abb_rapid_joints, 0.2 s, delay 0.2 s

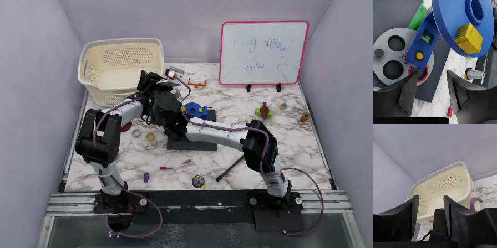R joints 66 120 100 40 57 17, 368 168 344, 98 12 16, 19 -82 -55, 44. L joints -18 103 62 -21 56 15, 303 75 94, 1 -86 -51, -74 -35 58, 52. Camera -168 55 940, 49 -1 -87, -1 -100 1
T_ROB_R: MoveAbsJ [66.4,120.3,99.8,39.6,56.7,17.4], vmax, fine, tool0;
T_ROB_R: g_MoveTo 43.9;
T_ROB_L: MoveAbsJ [-18.3,102.6,61.8,-20.6,55.6,15.1], vmax, fine, tool0;
T_ROB_L: g_MoveTo 51.6;

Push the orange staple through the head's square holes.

T_ROB_R: MoveAbsJ [59.9,124.1,106.6,34.3,51.4,13.3], vmax, fine, tool0;
T_ROB_R: g_MoveTo 43.3;
T_ROB_L: g_MoveTo 52.2;
